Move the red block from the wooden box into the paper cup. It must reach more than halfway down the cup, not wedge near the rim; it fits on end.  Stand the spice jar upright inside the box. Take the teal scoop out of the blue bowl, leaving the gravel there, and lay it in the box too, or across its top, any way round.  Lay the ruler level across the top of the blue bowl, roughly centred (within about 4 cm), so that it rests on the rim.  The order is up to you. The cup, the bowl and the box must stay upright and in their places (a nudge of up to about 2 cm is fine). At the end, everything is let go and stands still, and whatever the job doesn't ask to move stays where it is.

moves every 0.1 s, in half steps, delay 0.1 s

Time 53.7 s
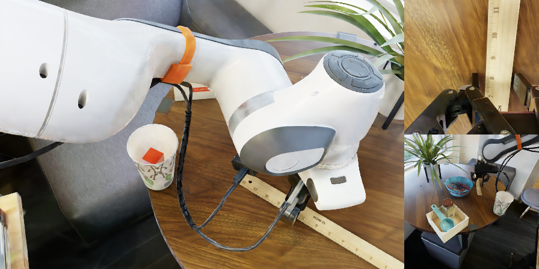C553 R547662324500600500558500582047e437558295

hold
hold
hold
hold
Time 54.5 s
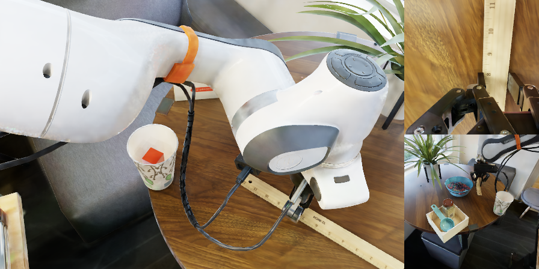C553 R549662324501600501558499582032e437558295

R494504499498500501471
R494504499498500501471
R494504499498500501471
R494504499
R494504499
R494504499
R494504499
R494504499
R494504499
R494504499
R494504499
R494504499
R494504499
R496504498
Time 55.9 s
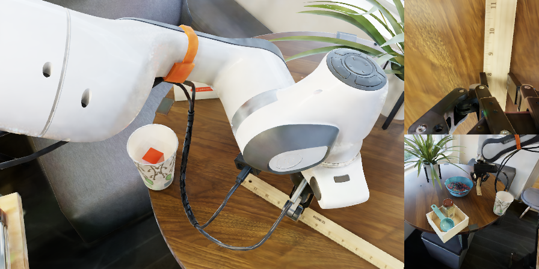C553 R548662324500600500558500582029e437558295

R496504498
R496504498
R496504498
R496504498
R496504498
R496504498
R496486498
R496470498
R497442500
R500416500
R502378516500496497490
R504348530501492494490
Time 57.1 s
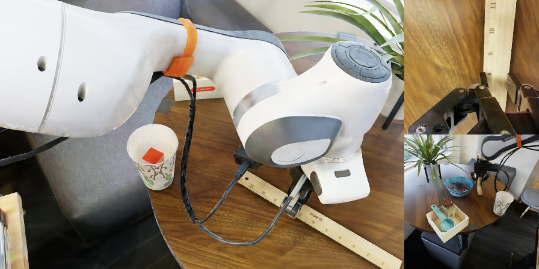C553 R547658324497600500557502582029e436558295

R496352569501480494490
R491370601502470493490
R486412634501462494490
R486446651501458494490
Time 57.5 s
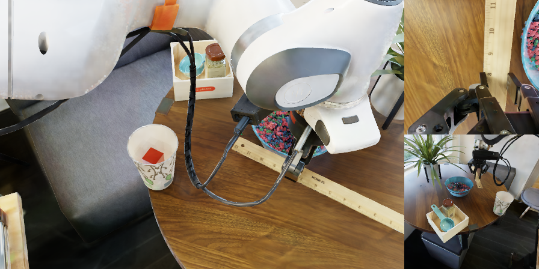C553 R544641335497600500549501587029e433556297

R491476647501460494490
R499496641501466494490
R509504608501474494490
R516502582501482494490
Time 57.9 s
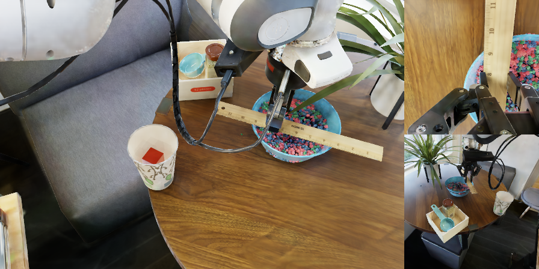C553 R538639358497600500532501595029e433558303

R523492545501488494490
R528480519502494493490
R528472506503496495490
R526468500503496495490
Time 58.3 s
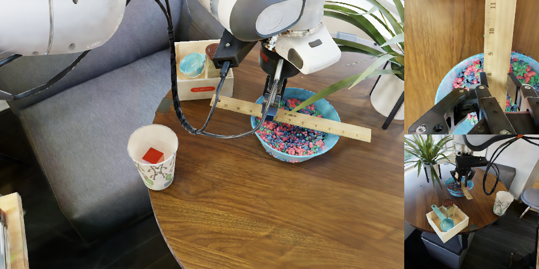C553 R537643366497600499528502596029e436561307

R523468500503496495490
R523472500503498495490
R519478498
R512486499
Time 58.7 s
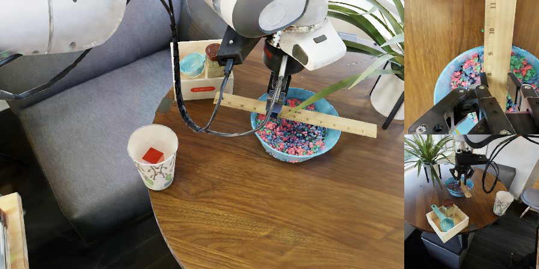C553 R539640366499600500527500596029e436561307

R504494502
hold
R498502504
hold
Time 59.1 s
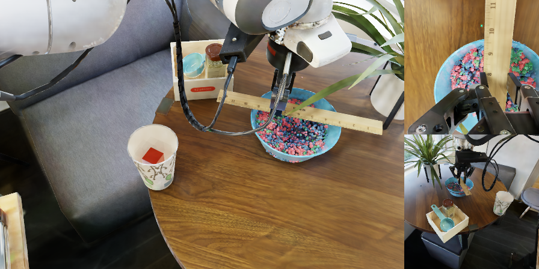C553 R540639366500600501526500596029e436561306

hold
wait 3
R500510500
R500518500
R500522500
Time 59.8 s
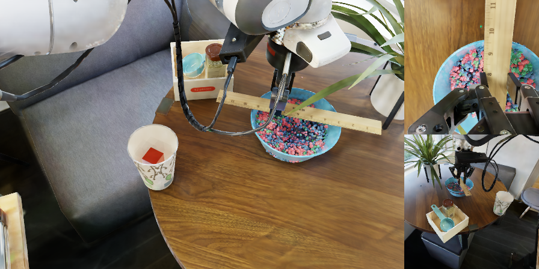C553 R540639366499600500526500597029e436562306

R500522500
R500522500
R502522499
R503520500
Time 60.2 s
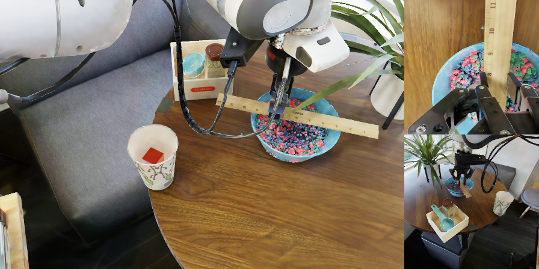C553 R540642366498600500526501597029e437562307

R503520500
R501518502
R501516502
R501512502
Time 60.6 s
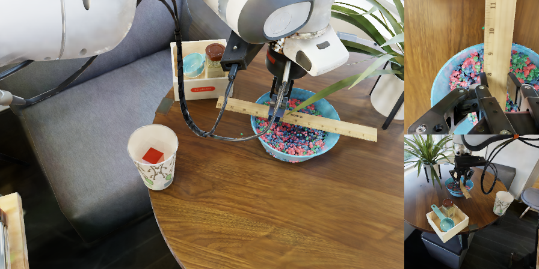C553 R540644366498600499526501597029e438563307

R501508502
R501506502
R501506502
R501506502
R497506500
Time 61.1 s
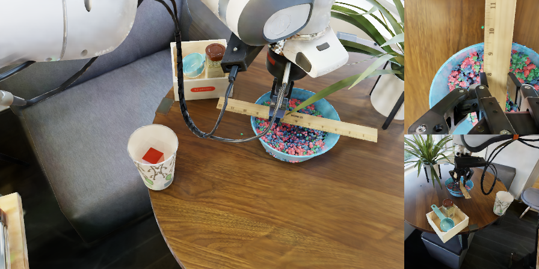C553 R541645366498600500526501597029e438563307

R496502498
R493498498
R493498498
R493498498
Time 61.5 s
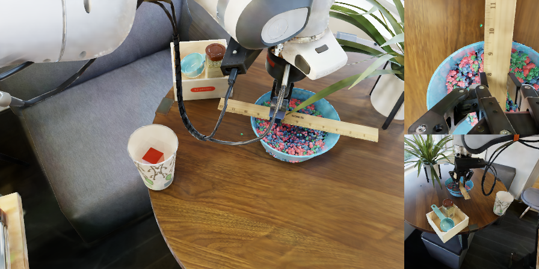C553 R541645367500600501526500597029e437563307

R496498498
R497498500
hold
hold
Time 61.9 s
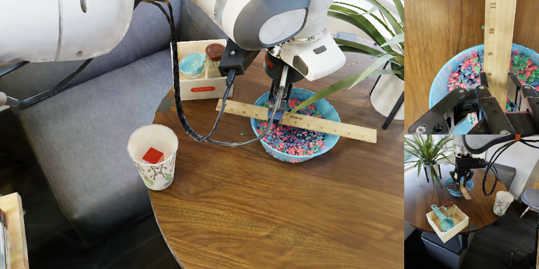C553 R540645366500600500526500597029e437562306

R501498502500500500515
R501498502500500500515
R501498502500500500515
R501498502500500500508
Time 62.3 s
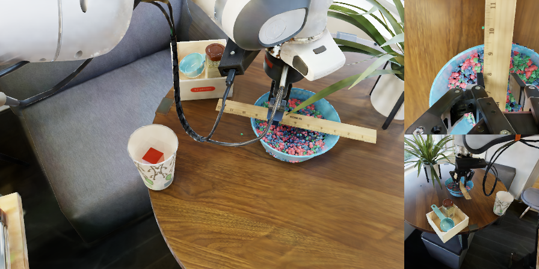C553 R540645366500600500526500597041e437562306

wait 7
R503482500
R503464500
R495428497
R484400490
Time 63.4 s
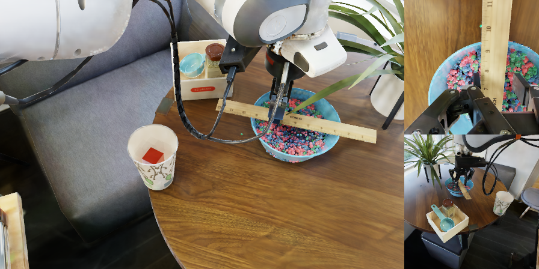C553 R541643367501600501526499597044e436561306

R467382480
R453378473
R451398473
R453422473
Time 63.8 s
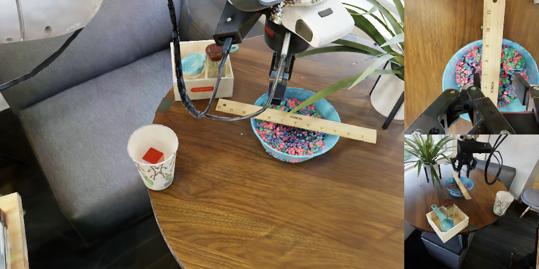C553 R538626365501600501526498596044e433558304

R467458480
R478488485
R486506488
R488512491
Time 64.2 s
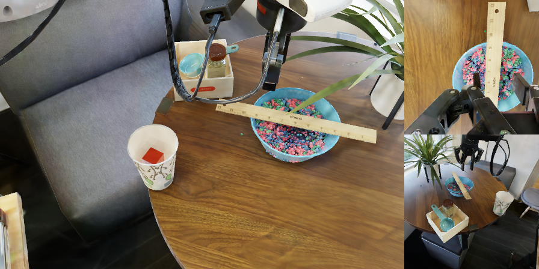C553 R534617363501600502526498596044e429554302

R488510491
R489508493
R492506493
R493502495
